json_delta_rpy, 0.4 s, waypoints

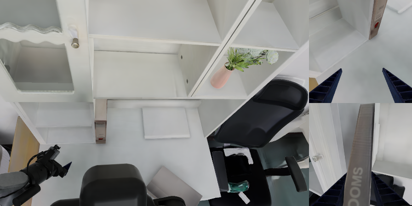R 59 -371 55, 92 -2 -39, 39 0 92, 50. L 330 183 145, 59 -49 -64, -65 -76 -1, 89. Camera 3 3 1257, 48 -24 -84, -12 -97 21

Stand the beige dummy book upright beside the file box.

{"right": {"position": {"x": -2.5, "y": 0.6, "z": 57.2}, "rotation": {"roll": 0.0, "pitch": 0.3, "yaw": -0.2}, "grip": 0.00}, "left": {"position": {"x": 0.1, "y": -0.1, "z": -0.2}}}
